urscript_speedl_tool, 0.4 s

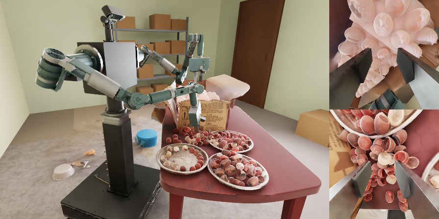R 199 491 1004, 19 97 14, -29 19 -94, 38. L 238 251 1296, 0 100 0, -82 0 -57, 40. Camera 578, 0 34 94, 100 0 0

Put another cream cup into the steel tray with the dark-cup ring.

speedl(in_tool([0.004, 0.008, 0.030, -0.02, 0.01, 0.21]), a=5) # right
rq_move(137) # right
speedl(in_tool([0.000, 0.000, 0.000, 0.00, 0.00, 0.00]), a=5) # left
rq_move(127) # left
